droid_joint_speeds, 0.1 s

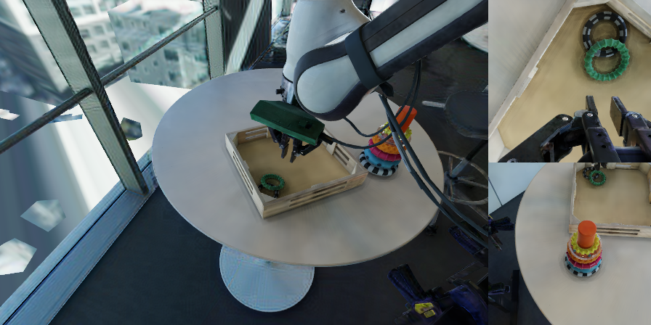R joints 21 35 -3 -106 3 143 81, 613 203 105, 2 1 -100, 89 45 2, 20. Camera 271 523 549, 60 -34 -72, -48 -88 1

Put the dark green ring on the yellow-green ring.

[0.13, 0.26, -0.05, 0.29, 0.03, -0.13, 0.38, 0.30]
